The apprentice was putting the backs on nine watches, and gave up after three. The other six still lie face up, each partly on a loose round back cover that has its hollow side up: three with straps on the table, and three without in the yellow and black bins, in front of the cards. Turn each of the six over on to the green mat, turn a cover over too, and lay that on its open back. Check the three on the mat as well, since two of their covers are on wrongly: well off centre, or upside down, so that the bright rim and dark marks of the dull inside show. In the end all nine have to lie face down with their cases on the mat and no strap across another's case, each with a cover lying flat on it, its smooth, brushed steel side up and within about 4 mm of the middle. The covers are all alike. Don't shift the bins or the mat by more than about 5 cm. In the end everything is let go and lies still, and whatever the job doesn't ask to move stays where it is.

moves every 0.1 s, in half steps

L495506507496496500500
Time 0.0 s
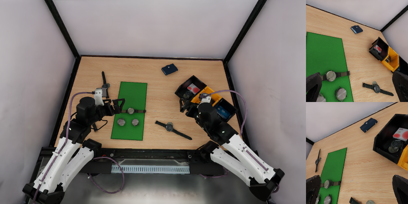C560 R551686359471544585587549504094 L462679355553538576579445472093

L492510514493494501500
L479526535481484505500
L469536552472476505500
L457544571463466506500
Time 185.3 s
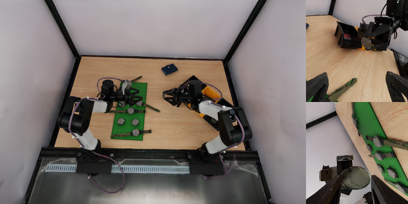C560 R520706381410532530515587454039 L491702379597513519522459412075

R390388462551430569500 L574402464553554472500
R420398464545442554500 L557420468538538481500
R442406467539454540500 L543442475524524489500
R467412480533470529500 L527460483514514493500
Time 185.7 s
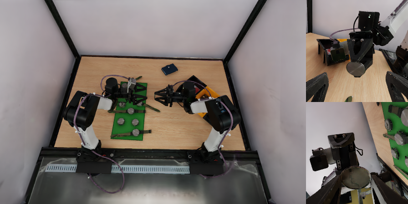C560 R509701376401508509505594466039 L499694376600502504504474403075

R482420492528482521500 L518470488506510496500
R487436499522488514500 L515476491503508497500
R490448502518492510500 L513476490503508499500
R490454504516494509500 L512478492503508499500
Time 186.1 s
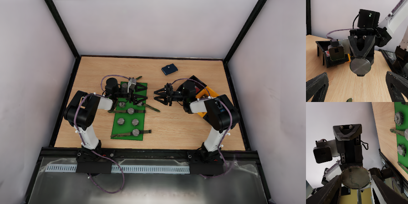C560 R508697375400504504502596471039 L499694376600501503503476403075

R491456505514496508500 L514478493503506499500
R491462505512498507500 L512480492
R495476502507498505500 L508488492
R498488499 L502492494
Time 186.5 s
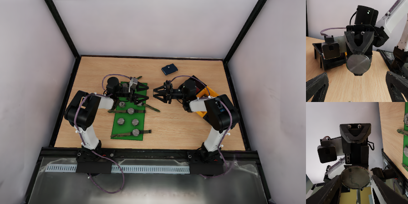C560 R507692376400500503500597477039 L501692375600501500500477403075

R500494500 L499492497
L498490499
L498490499
L498494499
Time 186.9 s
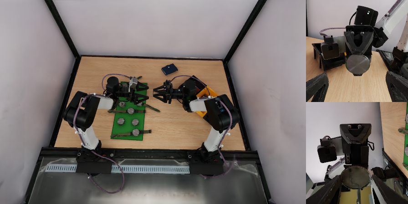C560 R507692376400500502499597477039 L501691375600501500500476403075

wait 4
L502502501
L506502500
L513502501
L522502500
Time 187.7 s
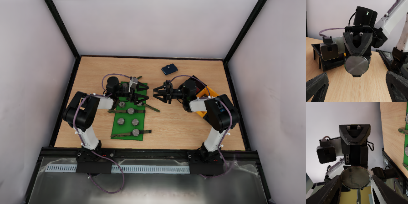C560 R507692376400500502499597477039 L501691374600501499499477403075

L528500501
L531502504
L527506507
L524510510
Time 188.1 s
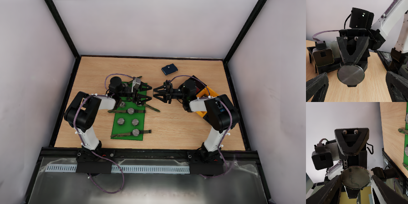C560 R507692376400500502499597477039 L505689373600500497497478402075

L517512511496496500500
L513514514496496500500
L509516515495496502500
L507518514495496502500
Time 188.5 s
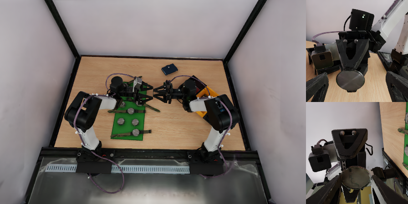C560 R507692376400500502499597476039 L507689373600500497497478402075

L506518511495496502500
L506520511495496502500
L506520511495496502500
L505518509
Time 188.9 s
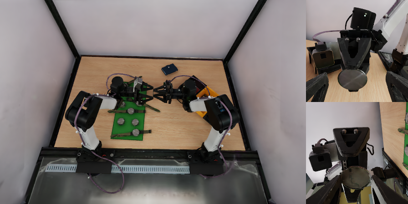C560 R507692376400500502499597476039 L507690374600500498498477403075

L503512508
L501504503
hold
hold
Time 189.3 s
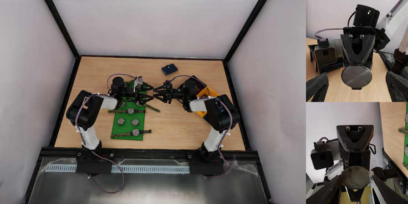C560 R507692376400500502499597476039 L507691375600501499500476403075

hold
L501498498503500499460
L500498500503500499460
L500498500503500499471
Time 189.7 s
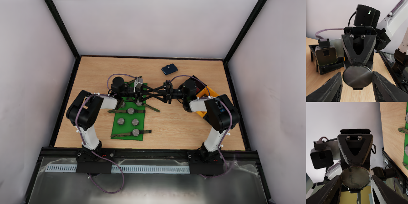C560 R507692376400500502499597476039 L507691375600501500500476403039

L499498497503500499494
L499498497503502499495
L499498497503502499495
R499502502500502500528 L499498497502502501505
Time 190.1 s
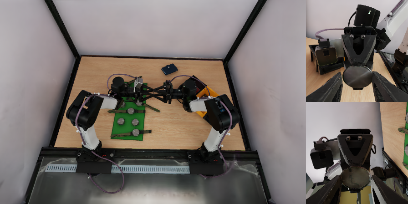C560 R507692376400500502499597476042 L507691375600501500500476403038

R499500502502500501528
R499500502500502500521
hold
hold
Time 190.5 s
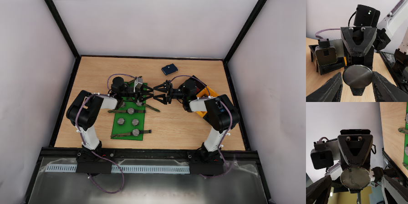C560 R507692376400500502499597476065 L507691375600501500500476403038

hold
R504500500 L496498498
R510502498 L494498500
R527502498501502498500 L483498499498498499500
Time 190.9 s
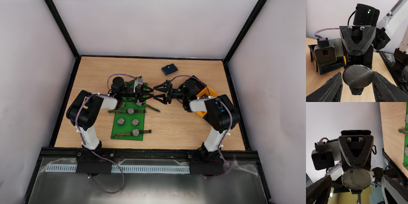C560 R507691376400500503499597477065 L507692374600501499500476403038

R540502497499504497500 L473498502
R566512497495518491500 L457506504491486505500
R585526494491530485500 L442516504485476511500
R600542494483548473500 L427532504473458523500
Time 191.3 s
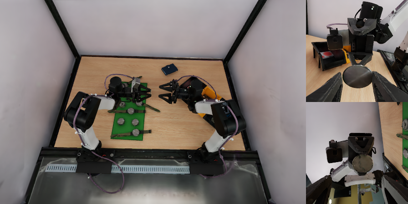C560 R516689377401502513499597477065 L503692375600503504504474404038

R610552503479564463500 L421546508463446532500
R618566508472572449500 L416566515455436546500
R624584511465576440500 L410588519446432556500
R628604510454570429486 L404608516439436568500
